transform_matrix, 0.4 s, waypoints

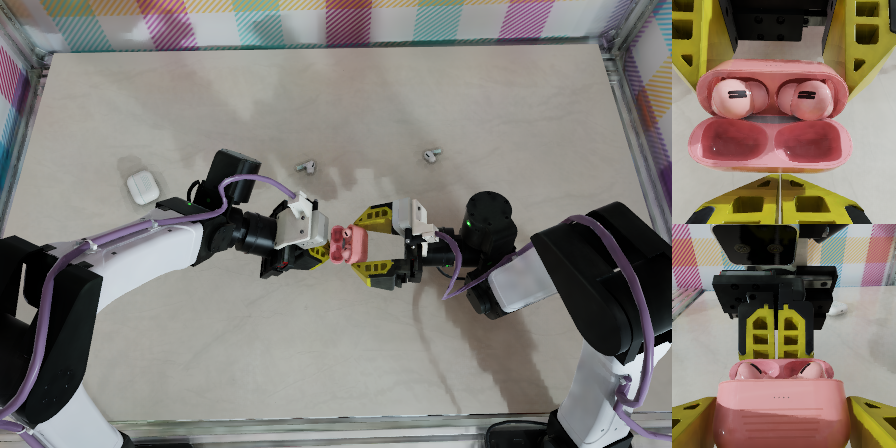R 288 -39 104, 9 99 -7, 100 -9 -1, 60. L 288 12 81, -8 -86 -51, -100 8 2, 0. Camera -6 2 812, 42 -1 -91, -3 -100 -1
right matrix: 0.016 0.996 0.090 0.288 0.073 -0.091 0.993 -0.039 0.997 -0.009 -0.074 0.104; gripper: 0.060
left matrix: -0.021 -0.997 -0.077 0.288 -0.512 0.077 -0.856 0.012 0.859 0.021 -0.512 0.081; gripper: 0.000

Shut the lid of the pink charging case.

right matrix: 0.016 0.996 0.091 0.288 0.073 -0.092 0.993 -0.039 0.997 -0.009 -0.074 0.104; gripper: 0.020
left matrix: -0.032 -0.996 -0.077 0.291 -0.508 0.083 -0.858 0.007 0.861 0.012 -0.508 0.110
